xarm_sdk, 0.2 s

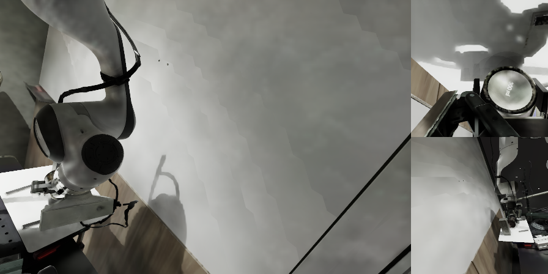R 343 1 84, 16 61 -78, -97 24 -1, 61. Camera 107 -449 522, 89 39 -24, 46 -78 43
arm.set_servo_cartesian([343.4, 0.9, 83.8, -179.1, 39.1, -103.6])
arm.set_gripper_position(582)

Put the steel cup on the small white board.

arm.set_servo_cartesian([355.3, 1.4, 77.7, -178.0, 40.6, -101.8])
arm.set_gripper_position(194)
